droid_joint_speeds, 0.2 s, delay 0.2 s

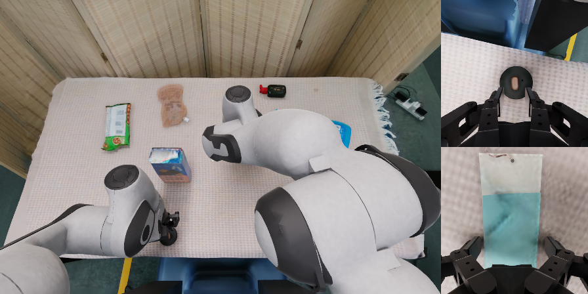R joints 17 36 0 -113 0 148 41, 580 -72 7, -1 0 -100, -93 -36 1, 85. L joints -9 -12 -7 -168 -13 143 119, 261 163 79, -24 -4 -97, -19 98 0, 29. Camera 196 -33 857, 41 2 -91, -1 -100 -2

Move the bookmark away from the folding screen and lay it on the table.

[-0.01, 0.00, 0.01, 0.00, -0.01, 0.00, 0.00, 0.00, 0.00, 0.00, 0.00, 0.00, 0.00, 0.00, 0.00, 0.65]
